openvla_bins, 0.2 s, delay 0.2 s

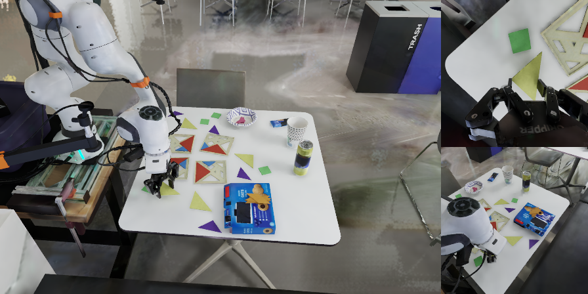R -204 161 1167, 1 77 64, 67 -48 57, 59. Camera 920, 0 -76 -65

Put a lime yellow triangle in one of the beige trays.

128 118 140 125 73 88 162
